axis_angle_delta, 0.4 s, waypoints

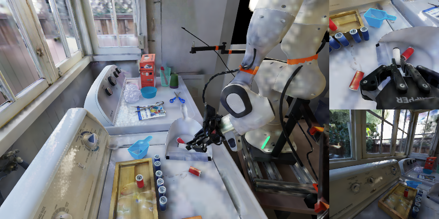R 353 159 42, 72 -8 -69, -11 -99 0, 19. Camera 385 679 558, 12 -83 -54, -99 -15 0

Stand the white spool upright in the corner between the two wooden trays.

position: -0.5 3.2 7.4; rotation: 0.68 0.01 -0.73 26.6; gripper: 0.0
